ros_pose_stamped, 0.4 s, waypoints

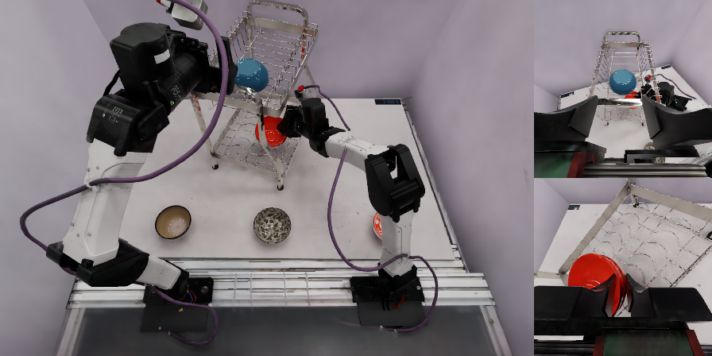R 526 -15 127, 76 51 -40, 37 -85 -37, 18. L 366 140 503, 93 -34 -14, -34 -94 -1, 85. Camera -123 24 856, 51 2 -86, 0 -100 -3
right_pose: {position: {x: 0.5256, y: -0.0148, z: 0.1275}, orientation: {x: -0.834, y: -0.070, z: -0.480, w: 0.263}}
right_gripper: {position: 0.0178}
left_pose: {position: {x: 0.3663, y: 0.1401, z: 0.5025}, orientation: {x: 0.743, y: -0.132, z: 0.647, w: 0.111}}
left_gripper: {position: 0.0849}

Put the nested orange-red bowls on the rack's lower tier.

right_pose: {position: {x: 0.5247, y: -0.0060, z: 0.1094}, orientation: {x: -0.861, y: -0.072, z: -0.441, w: 0.241}}
right_gripper: {position: 0.0000}
left_pose: {position: {x: 0.3663, y: 0.1401, z: 0.5025}, orientation: {x: 0.742, y: -0.132, z: 0.647, w: 0.111}}
left_gripper: {position: 0.0852}
